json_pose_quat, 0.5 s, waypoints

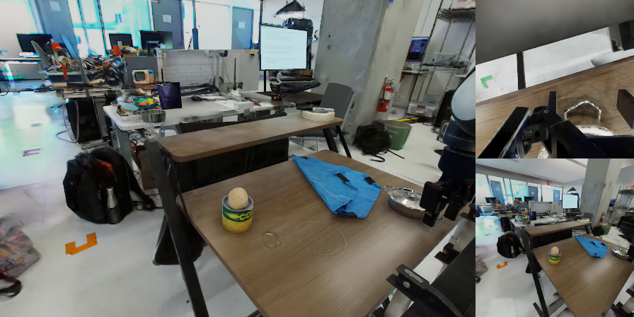R 410 -170 26, -4 2 -100, 20 98 1, 60. Camera 275 438 355, 77 -48 -42, -51 -86 3
{"arm": {"position": [0.410, -0.170, 0.026], "rotation": [0.022, -0.102, -0.994, -0.007], "gripper": 0.060}}

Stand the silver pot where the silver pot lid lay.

{"arm": {"position": [0.420, -0.176, 0.027], "rotation": [0.000, -0.102, -0.995, 0.001]}}
